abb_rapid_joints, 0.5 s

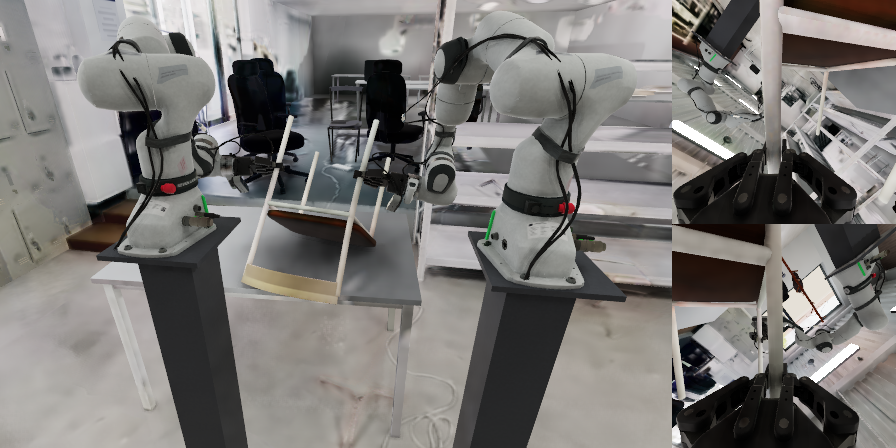R joints 17 69 -4 -95 108 80 56, 511 6 1089, -4 98 19, -77 -15 62, 22. L joints 34 69 -18 -89 -63 94 -69, 588 313 1083, 8 -100 0, 76 6 -65, 24. Camera -756 -96 1476, 90 13 -42, 14 -99 0
T_ROB_R: MoveAbsJ [17.1,68.6,-3.8,-95.3,107.6,79.6,55.7], vmax, fine, tool0;
T_ROB_R: g_MoveTo 21.5;
T_ROB_L: MoveAbsJ [34.2,68.9,-17.8,-88.5,-62.6,94.2,-68.7], vmax, fine, tool0;
T_ROB_L: g_MoveTo 23.9;

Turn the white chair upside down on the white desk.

T_ROB_R: MoveAbsJ [15.4,73.0,-7.5,-88.2,99.7,73.0,56.3], vmax, fine, tool0;
T_ROB_R: g_MoveTo 0.0;
T_ROB_L: MoveAbsJ [38.4,58.3,-19.8,-113.5,-70.6,105.6,-52.0], vmax, fine, tool0;
T_ROB_L: g_MoveTo 0.1;
